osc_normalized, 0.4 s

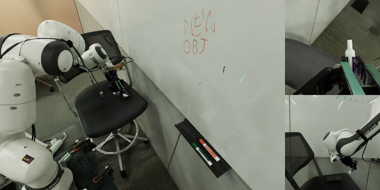R 524 195 135, 5 -71 -70, -90 -33 28, 18. Camera 191 -412 812, 45 54 -71, 77 -64 0

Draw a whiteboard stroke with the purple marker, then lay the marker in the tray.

[0.078, -0.142, 0.566, -0.267, 0.212, 0.165, 1.00]
